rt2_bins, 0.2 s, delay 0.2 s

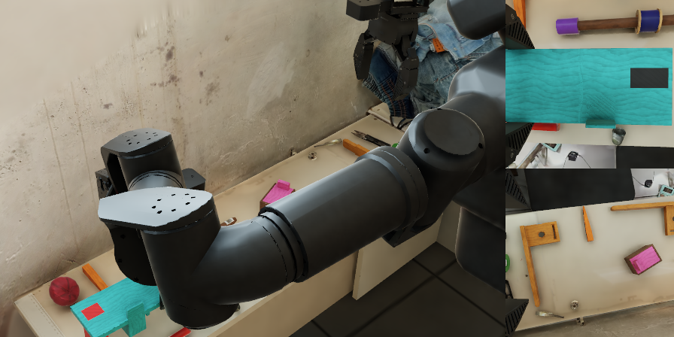R 378 -159 218, -2 14 -99, 99 -15 -4, 103. L 356 422 66, 1 4 -100, -100 1 -1, 82. Camera -318 775 904, 60 -51 -61, -65 -76 0

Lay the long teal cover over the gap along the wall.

0 129 143 126 142 146 111 62 130 112 132 114 105 116 108
